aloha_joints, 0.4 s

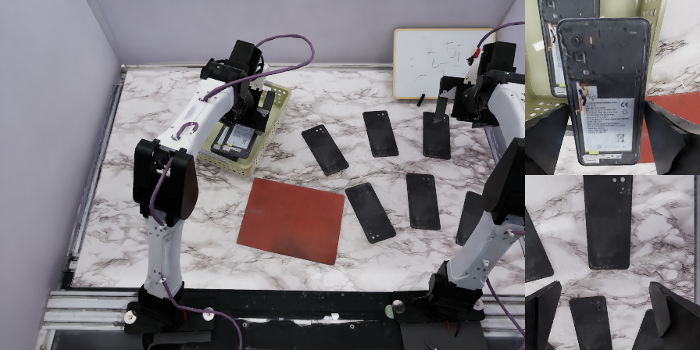R joints -15 108 90 -41 -1 -2, 432 -418 137, 50 -12 -86, -23 -97 1, 92. L joints -24 121 112 -57 0 -3, 439 121 142, 40 -14 -91, -35 -94 0, 75. Camera -155 76 940, 49 0 -87, -3 -100 -2
[-0.411, 2.104, 1.956, -0.990, -0.008, -0.047, 0.82, -0.262, 1.877, 1.576, -0.716, -0.013, -0.031, 1.00]

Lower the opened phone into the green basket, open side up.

[-0.329, 2.218, 2.165, -1.053, 0.058, 0.078, 0.67, -0.264, 1.886, 1.565, -0.710, -0.015, -0.031, 1.00]
